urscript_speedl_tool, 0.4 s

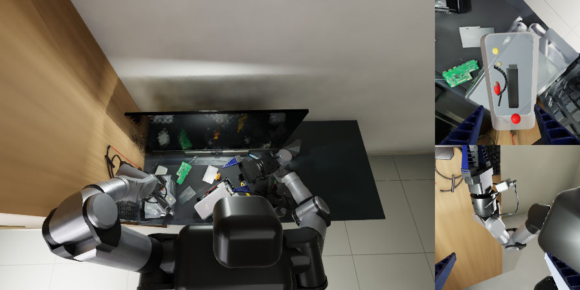R 50 913 211, -90 -26 -35, 36 0 -93, 103. L -271 999 171, 0 100 0, -74 0 -67, 62. Camera 1253, 0 93 37, 100 0 0

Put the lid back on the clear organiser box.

speedl(in_tool([0.000, 0.000, 0.000, 0.00, 0.00, 0.00]), a=5) # right
rq_move(0) # right
speedl(in_tool([0.066, -0.096, 0.004, -0.03, 0.00, 0.63]), a=5) # left
rq_move(69) # left
